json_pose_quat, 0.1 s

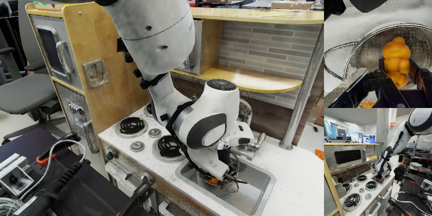R 640 -132 24, 8 0 -100, 9 100 0, 40. Camera 209 -314 572, 62 58 -53, 66 -75 -5
{"arm": {"position": [0.640, -0.132, 0.024], "rotation": [0.042, 0.046, 0.998, 0.000], "gripper": 0.040}}

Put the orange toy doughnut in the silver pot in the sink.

{"arm": {"position": [0.638, -0.131, 0.026], "rotation": [0.040, 0.044, 0.998, 0.000], "gripper": 0.000}}
